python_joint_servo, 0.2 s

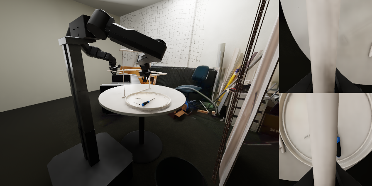R joints -54 47 83 -109 -83 -60 60, 385 -236 203, 11 2 -99, 0 -100 -2, 20. L joints 63 -48 -92 112 93 66 -55, 376 235 218, 8 2 -100, 1 -100 -2, 24. Camera -384 -854 409, 71 63 -31, 67 -75 0
right.servo_j([-0.950, 0.825, 1.453, -1.904, -1.443, -1.047, 1.039])
right.gripper.move(0.020)
left.servo_j([1.107, -0.834, -1.613, 1.961, 1.620, 1.155, -0.955])
left.gripper.move(0.024)

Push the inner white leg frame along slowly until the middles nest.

right.servo_j([-0.881, 0.823, 1.460, -1.856, -1.459, -1.020, 1.013])
right.gripper.move(0.019)
left.servo_j([1.099, -0.827, -1.663, 1.960, 1.609, 1.182, -0.972])
